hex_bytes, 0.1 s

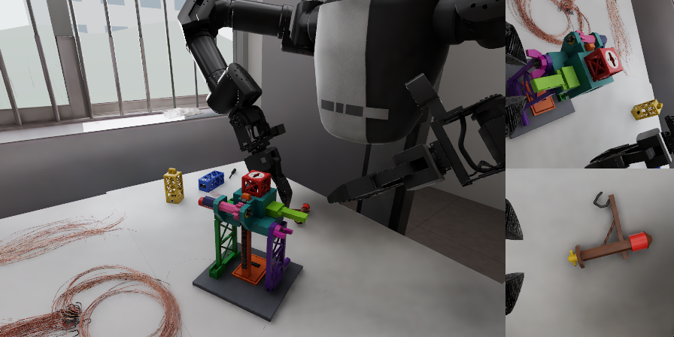R 80 403 718, 37 90 -21, 73 -43 -53, 33. L 153 248 470, -74 57 36, 62 35 70, 30. Camera 479, 0 38 93, 100 -1 0

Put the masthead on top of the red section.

8AB8448438DC8A576DA12800800800800800800ABD
